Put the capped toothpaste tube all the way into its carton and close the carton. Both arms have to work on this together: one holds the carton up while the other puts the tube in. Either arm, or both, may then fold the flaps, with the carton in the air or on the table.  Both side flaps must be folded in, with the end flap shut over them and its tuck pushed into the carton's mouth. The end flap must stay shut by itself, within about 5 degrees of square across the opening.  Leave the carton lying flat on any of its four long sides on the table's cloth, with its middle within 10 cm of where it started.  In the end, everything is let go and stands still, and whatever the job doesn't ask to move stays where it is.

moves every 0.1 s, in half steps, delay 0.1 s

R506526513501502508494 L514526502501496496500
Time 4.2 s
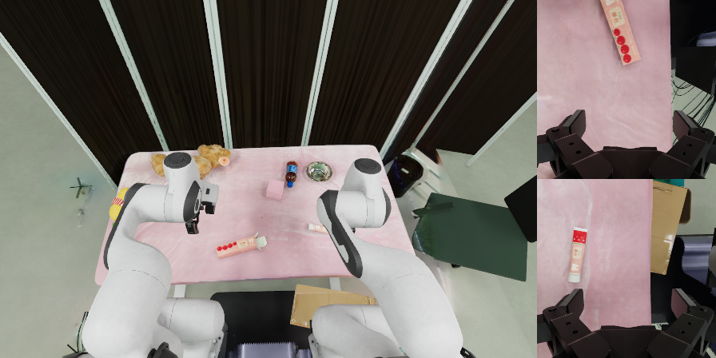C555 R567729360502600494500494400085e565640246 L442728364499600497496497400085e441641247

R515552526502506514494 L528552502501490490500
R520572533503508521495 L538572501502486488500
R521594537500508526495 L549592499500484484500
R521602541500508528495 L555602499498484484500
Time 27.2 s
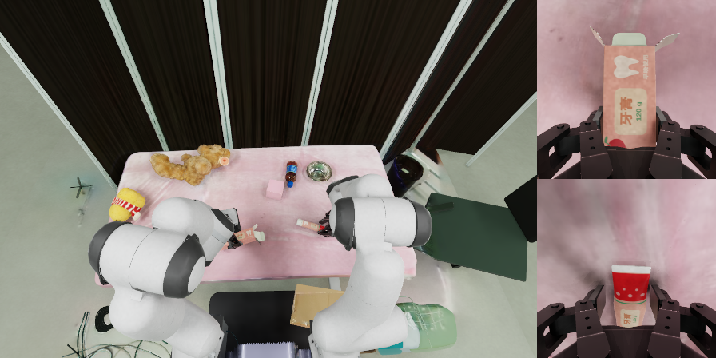C555 R564796392453587513474500403031e565646325 L474781371542590508524497403043e444634298

R490480483500502502469
R490480483500502502469
R490480484500502502469
R492480487
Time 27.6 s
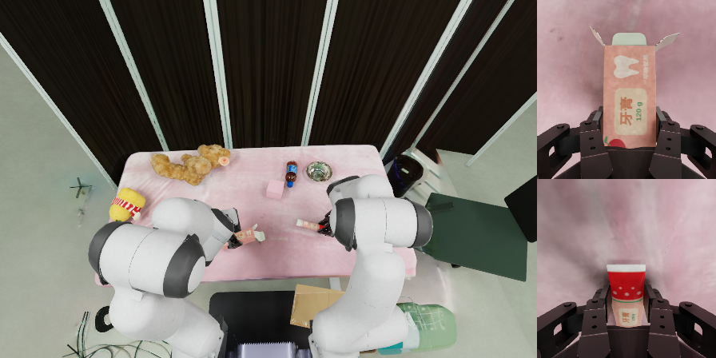C555 R563796391452587512474499403031e565645324 L474781371542590508524497403043e444634298

R495480493
R498484500
R502490502
R504498503
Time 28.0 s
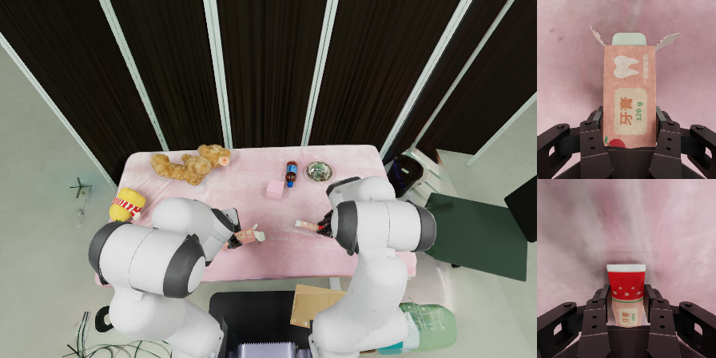C555 R562793390452586513473500404031e565644321 L474781371542590508524497403043e444634298

R506506501
R506508501
R504508501
R504508501
R502508500
R502508500
R502508500
R502508500
R502508500
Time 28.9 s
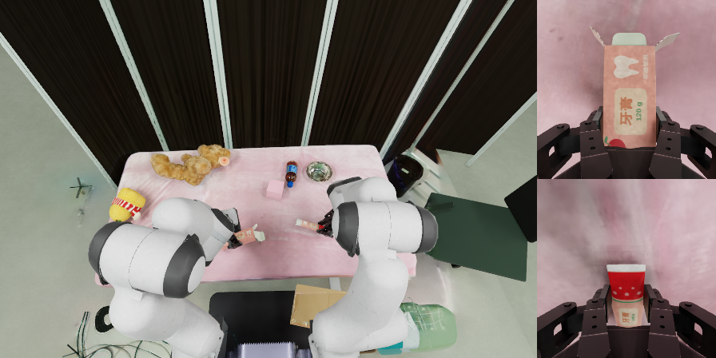C555 R562793389452587513473499404031e565644321 L474781371542590508524497403043e444634298

R502506502
R501504504
R501500506
R501498506
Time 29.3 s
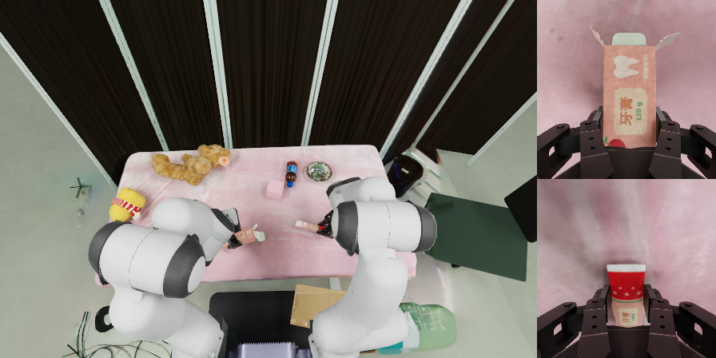C555 R562793389452587513473499404031e565644322 L474781371542590508524497403043e444634298

R501498504
hold
hold
hold
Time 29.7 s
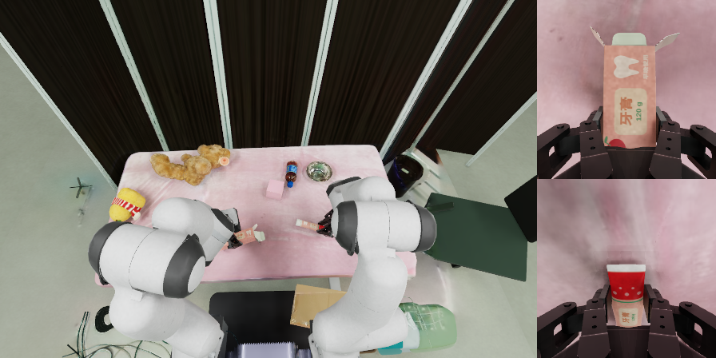C555 R563793390452587513474499404031e565644321 L474781371542590507524497403043e444634298

hold
R498472500 L499494504501502494490
R496444499 L499488508501506490490
R478420497499498494490 L496482512504508486490
R458398494502496488490 L494480513504508486490
R449400489504496488490 L492482511504506488490
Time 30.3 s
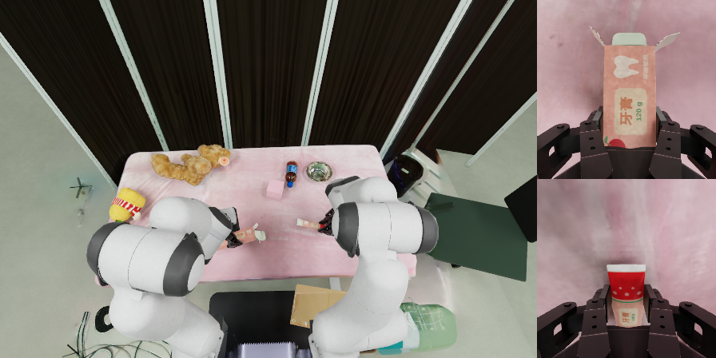C555 R563789391456589509476498403031e565642317 L474780372547588506521496402043e443634298

R437400477504496484490 L492482511504504488490
R434406467502494482490 L493480509504506488490
R435412463501494480490 L495480509504506488490
R432412464501492478490 L495478509504506488490
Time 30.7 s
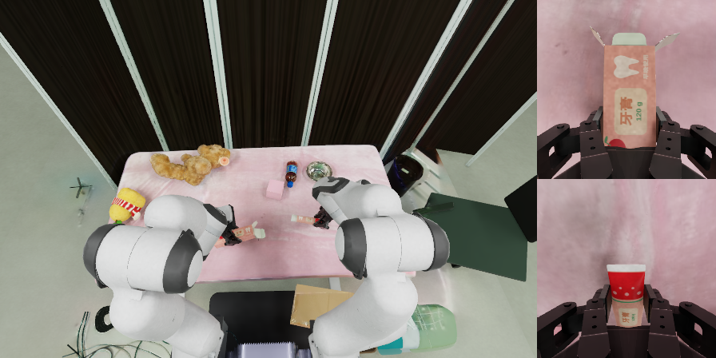C555 R554777391465593506480499402031e564637305 L473778373552585506518496402043e442634299

R432412466501492476490 L495478509504506486490
R436414469503492478490 L495478507504506486490
R436414469503492478490 L495478507504506486490
R436416467501490478490 L493478507504506488490
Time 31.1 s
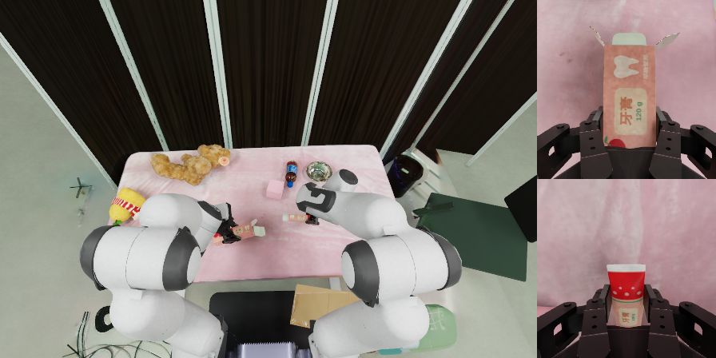C555 R544766389478597504486501401031e564634294 L473776375557582506515496401043e441634299

R440418465499490478490 L495480507504506488490
R440416467499490478490 L495480507504506488490
R441414474499490478490 L495480507504508488490
R442414478499492478490 L495482507504508488490
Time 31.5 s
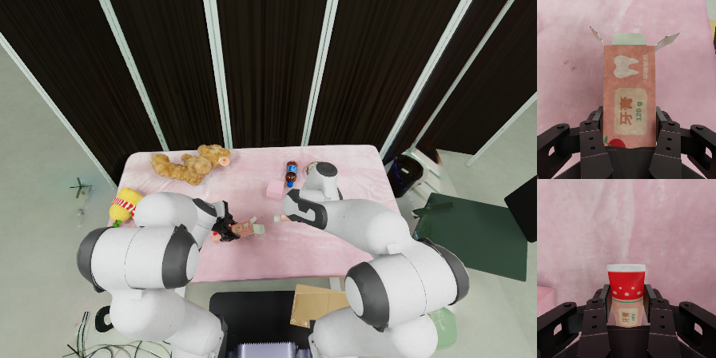C555 R534756386490599502493501400031e564633286 L472774376562579505512497401043e440634299

R442414480497492475490 L495482507504506488490
R442416480498492473490 L495484507504506488490
R444418480497490475490 L495486507502506488490
R442434482499492478490 L495486507502508488490
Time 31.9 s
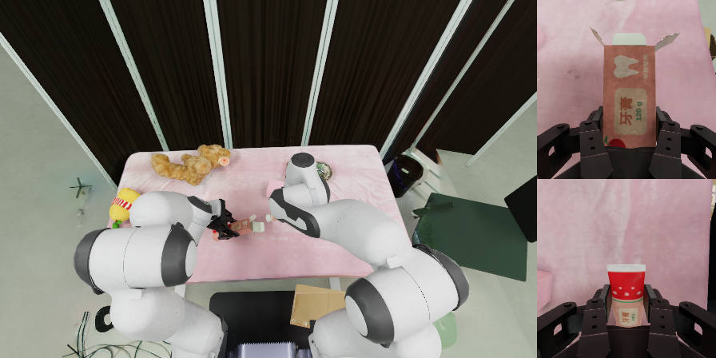C555 R523744384504600500499500400031e562633282 L472771378567574504509498400043e439634299

R446448482499494482490 L495486509502508488490
R452464485498494484490 L495488509502508488490
R467478487499496490490 L495492505501506492490
R475496492499498494490 L497494504501506494490
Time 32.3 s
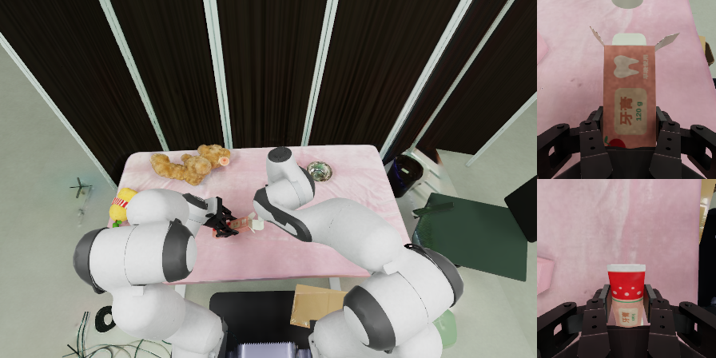C555 R516738382511599501502501400031e561633282 L471769379571571503506498400043e438634301

R480508497 L497494504501504494490
R482516498 L500492502501504494490
R480516499 L498492502503504494490
R476514499 L498494502503504494490
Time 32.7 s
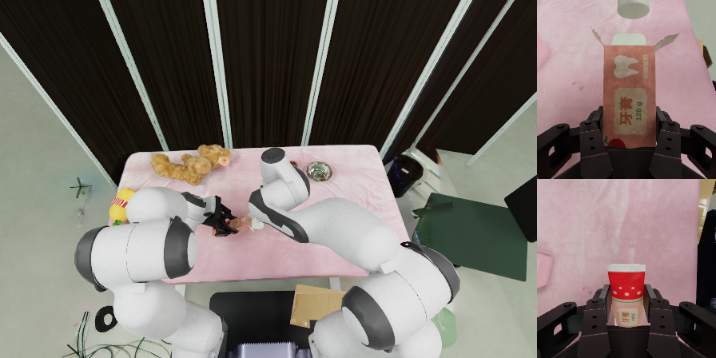C555 R514740381512599500503499400031e560633283 L471768380572569502504499400043e438635302

R476512501 L498494502501504494490
R476510501 L498494502501504494490
R477510503 L498494502
R483506504 L500496500
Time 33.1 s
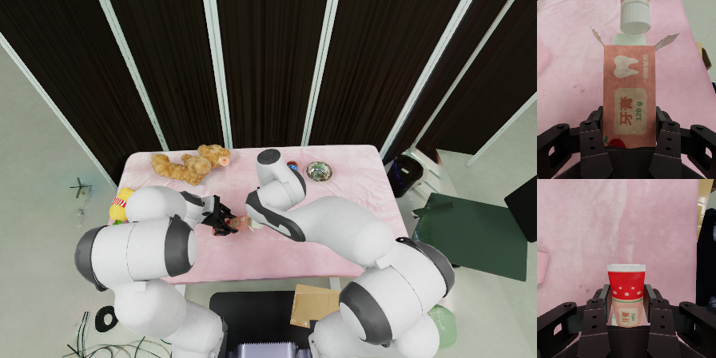C555 R512741381512599499503499400031e559633285 L471768380574568502503499400043e438635302

R488504502
R492502503
R492500503
R494500503
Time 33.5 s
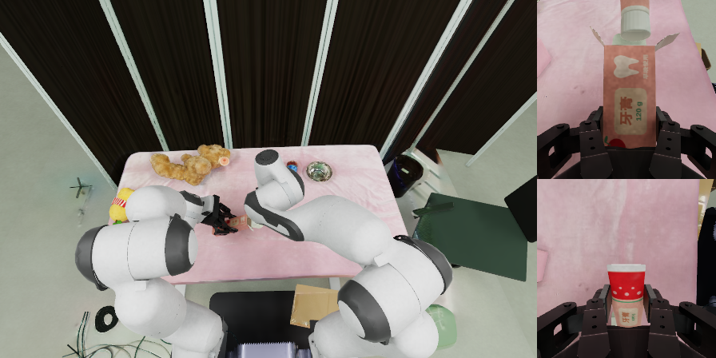C555 R511742381512599499503499400031e559633286 L471768380574567502503499400043e438635302

R494500503
R494500501
hold
hold
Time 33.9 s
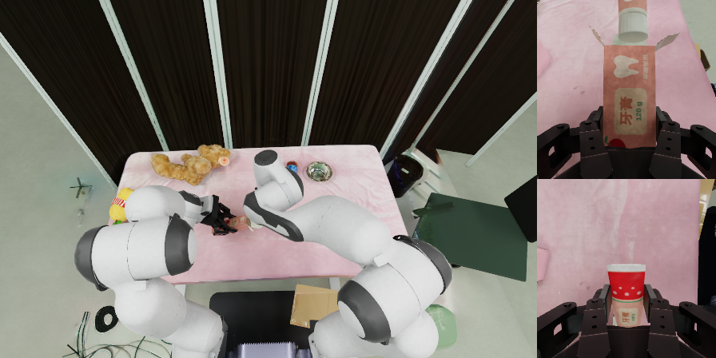C555 R510742381512599500502500400031e559633286 L471767380574567502502499400043e438635302

hold
R504500503
R504500503
R504500503
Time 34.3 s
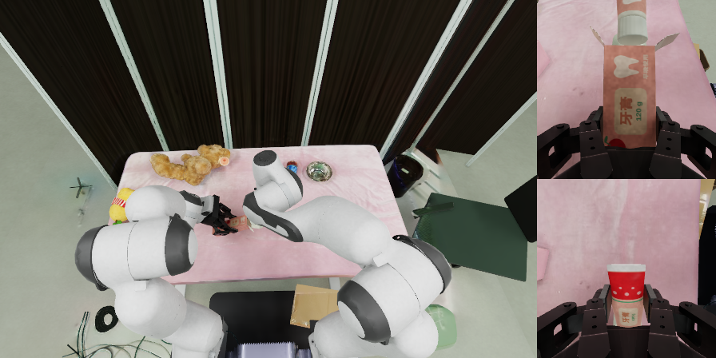C555 R510742381512599500502500400031e559633286 L471767380574567501502499400043e438635302

hold
hold
hold
hold
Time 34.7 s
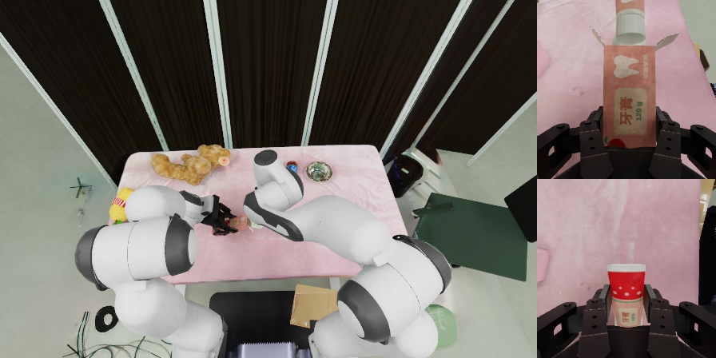C555 R510742381512599500502500400031e559633286 L471767380574567501502499400043e438635302

R498500502
R497502504500500502490
R495504505501498504490
R495504507501498506490
R491508505499498506490
R486510500
R482512496
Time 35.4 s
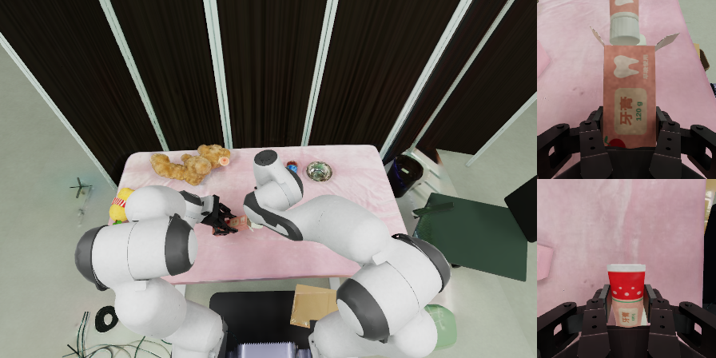C555 R509743383511599501502501400031e558633287 L471767380574567501502499400043e438635302

R478512495
R480510495
R478510495
R478510495
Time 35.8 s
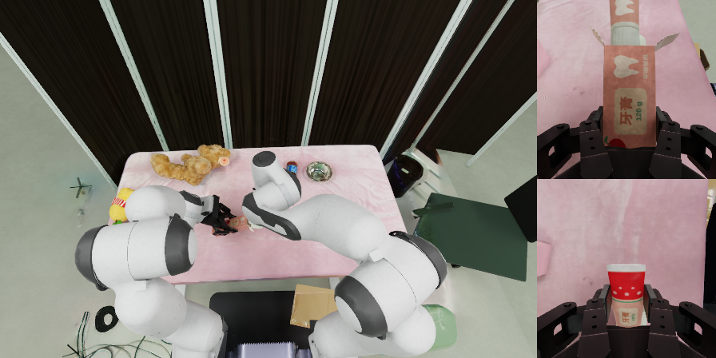C555 R507744383511599501503501400031e558633288 L471768380574567501502500400043e438635303

R478510495
R481508493
R481506493 L504496501
R483506494 L504496501
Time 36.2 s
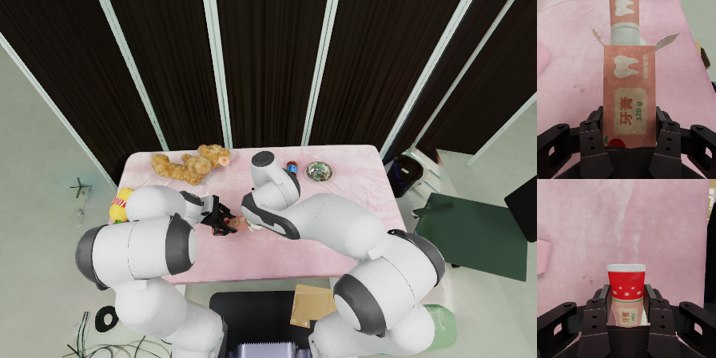C555 R506745383511599501504501400031e557633289 L470768380574568502503499400043e438635303

R485504494 L504494501
R485504492 L504494501
R489504492 L502496500
R491502493
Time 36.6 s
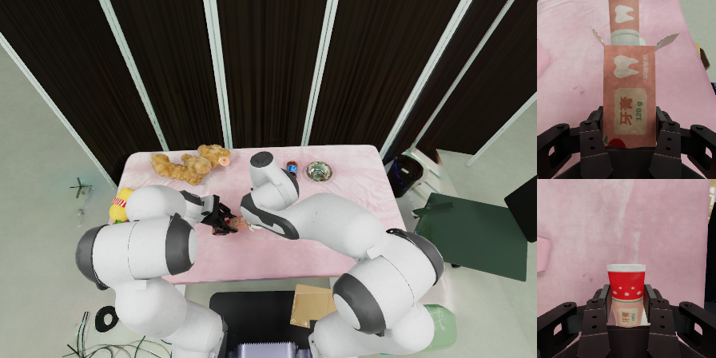C555 R505745383511599501504501400031e557634289 L471768380574567501502500400043e438635303

R493502493
R495500495
R497500495
hold
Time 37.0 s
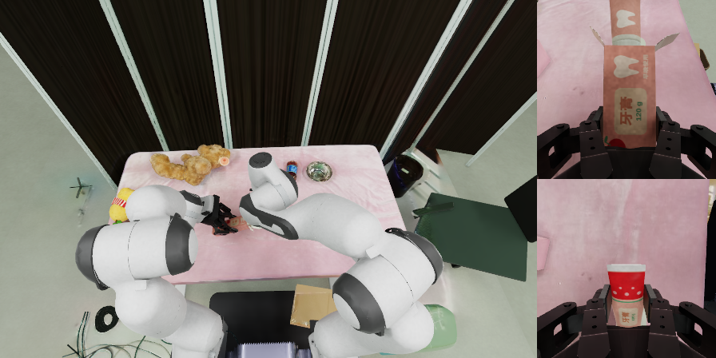C555 R504745382510599501503500400031e557634290 L471768380574567501502499400043e438635303

hold
hold
hold
hold
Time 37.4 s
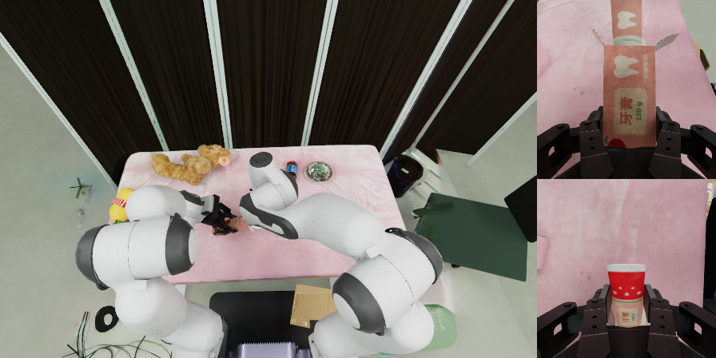C555 R504745382510600500502500400031e557634290 L471768380574567501502499400043e438635303

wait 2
R482510498
R462520497
R446532499
R434540499
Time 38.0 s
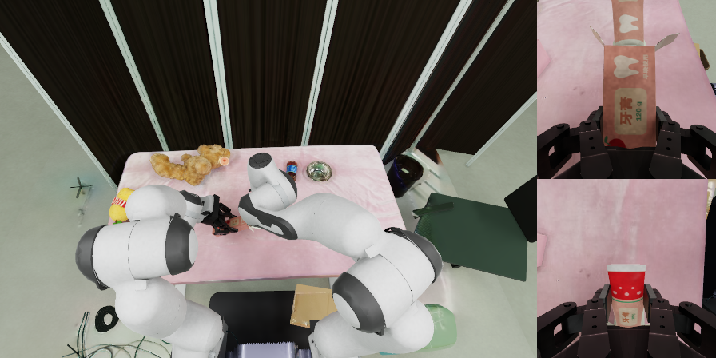C555 R500747381509600500504500400031e556634292 L471768380574567501502499400043e438635303

R431542503
R432540507501502496490
R452528510
R472518510503500494490
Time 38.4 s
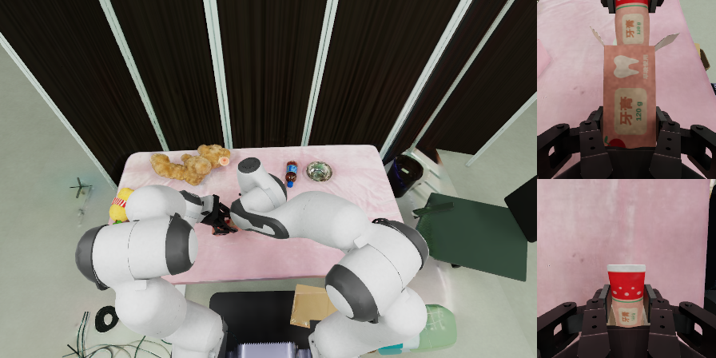C555 R492752380508600498502498400031e553635296 L471768380574567501502499400043e438635303

R490508511505500495514
R501502510507500495514
R505498511507500495514
R505498511507500495508
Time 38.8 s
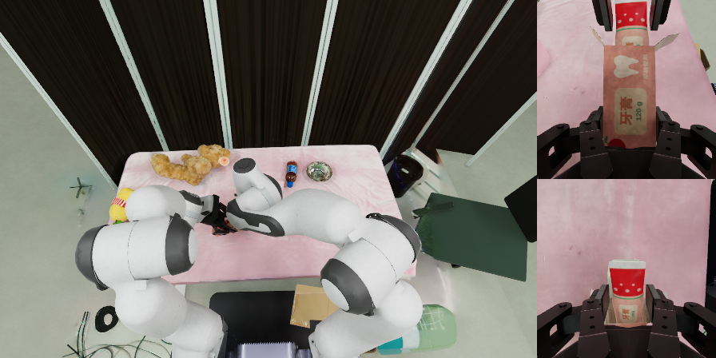C555 R490753381508600498502498400045e552636299 L471767380574567501502499400043e438635303

R505500507505500495500
R506502503
R506504503
R506504503
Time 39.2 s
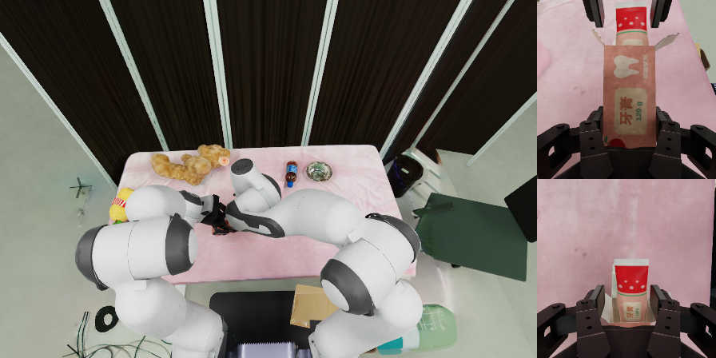C555 R490753382510600501502500400045e552636299 L471767380574567501502499400043e438635303

R506504501
R504504501
R502504498
R514498498500498516500
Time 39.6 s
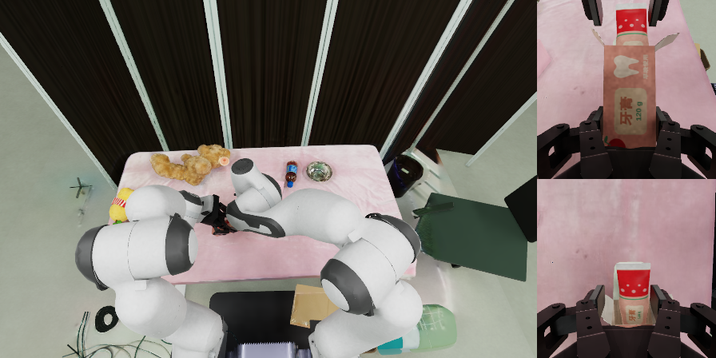C555 R491753382510599501502501400045e552636298 L471767380574567501502499400043e438635303

R527492498500498532500
R541484494497498548500
R558472490498498556500
R566464487500500559500
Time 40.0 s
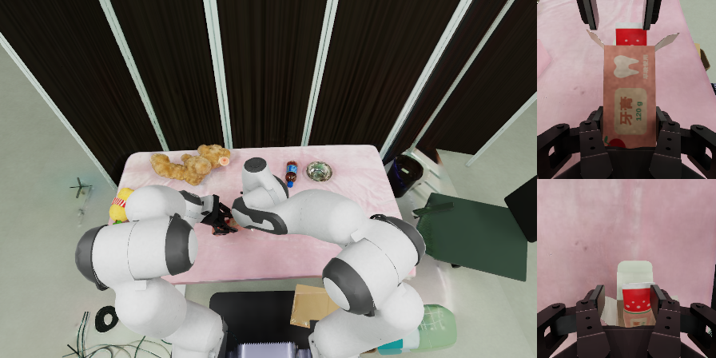C555 R493754384492600498502498400045e554635296 L471767380574567501502499400043e438635303

R565460483502500559500
R559460480504500559500
R553462481504500559500
R539470483504500559500
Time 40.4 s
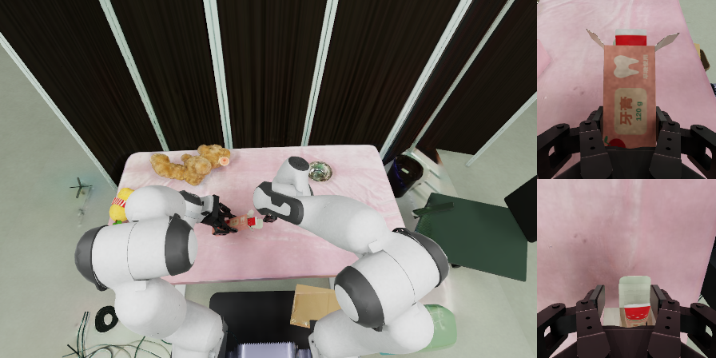C555 R503751384465593497502498400045e560633290 L471767380574567501502499400043e438635302

R523478483504498559500
R506484483502498561478
R496486483501498563478
R492486487502498547460
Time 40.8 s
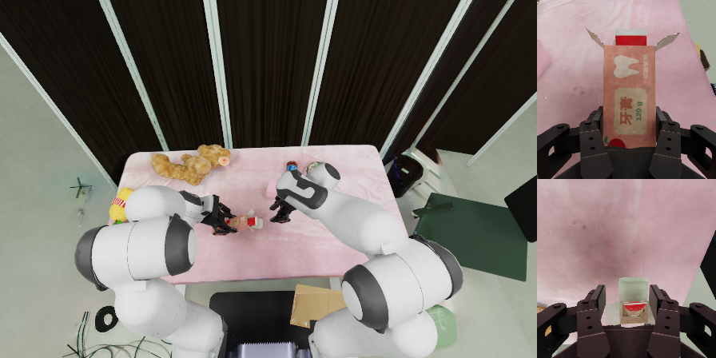C555 R508750383441580498502498400028e563633288 L471767380574567501502499400043e438635302

R489488492504498529472
R484488498504498517478
R478486499504498513493
R478486499502498512500
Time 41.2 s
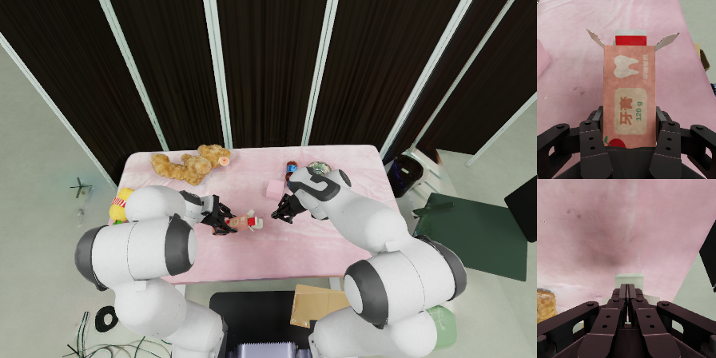C555 R509750382435576497502498400002e564633289 L471767380574567501502499400043e438635302

R478486499504498513500
R482488500503500510500
R490490501503500506499
R498494502
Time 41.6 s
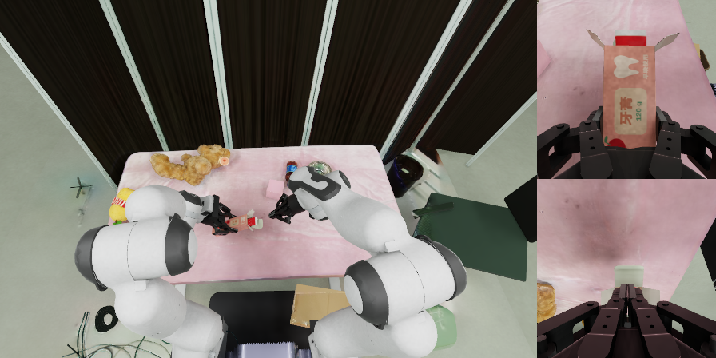C555 R506749382431573498503500400002e564633289 L471767380574567501502499400043e438635302

R500496502
hold
R476514499500500516499
R458526498498500528499
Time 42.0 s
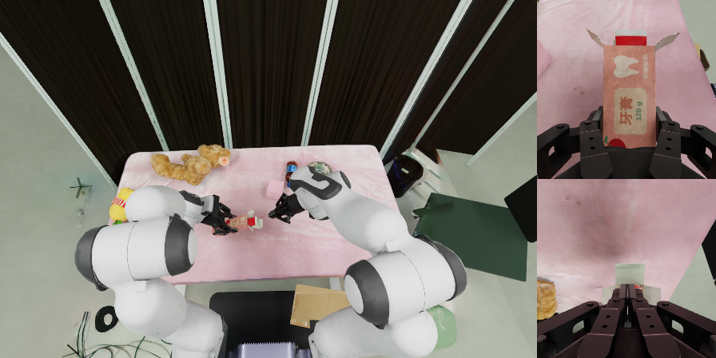C555 R506748382429571499503501400002e564633290 L471767380574567501502499400043e438635302

R458536498498500528499
R466548497496498518499
R468548500497498510499
R465538503497498508499
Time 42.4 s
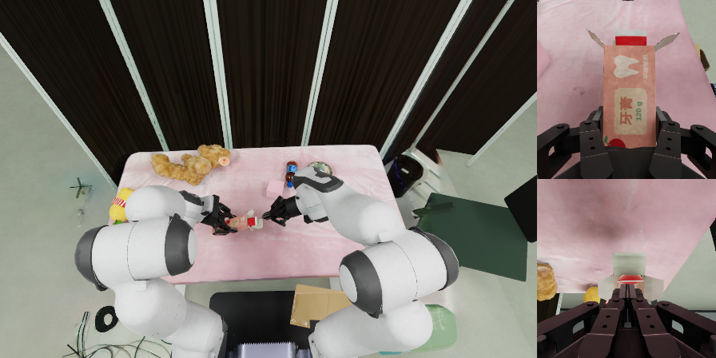C555 R500752381420561499502501400002e562634295 L471767380574567501502499400043e438635302

R465528507497498506499
R467522507
R477516507
R479516505500500502499
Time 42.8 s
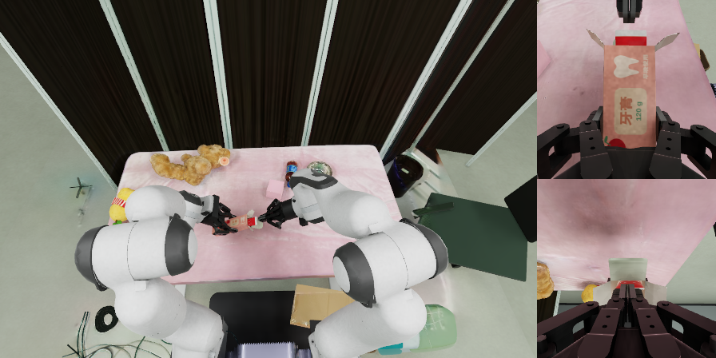C555 R495755381419558498503500400002e560635299 L471767380574567501502499400043e438635302

R481516505
R479520503499500504499
R477522503
R480522501
